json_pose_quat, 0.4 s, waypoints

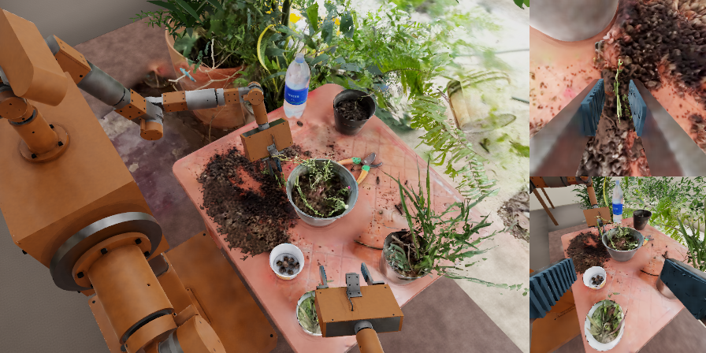R 386 -343 297, 44 75 -50, 86 -50 0, 88. L 519 101 48, -7 -51 -86, -99 14 0, 25. Camera 67 -482 1189, 30 43 -85, 82 -57 0
{"right": {"position": [0.386, -0.343, 0.297], "rotation": [0.247, -0.751, -0.433, -0.433], "gripper": 0.088}, "left": {"position": [0.519, 0.101, 0.048], "rotation": [0.202, 0.633, -0.726, 0.178], "gripper": 0.025}}

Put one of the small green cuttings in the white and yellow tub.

{"right": {"position": [0.386, -0.343, 0.296]}, "left": {"position": [0.519, 0.085, 0.026], "rotation": [0.204, 0.633, -0.725, 0.177], "gripper": 0.023}}
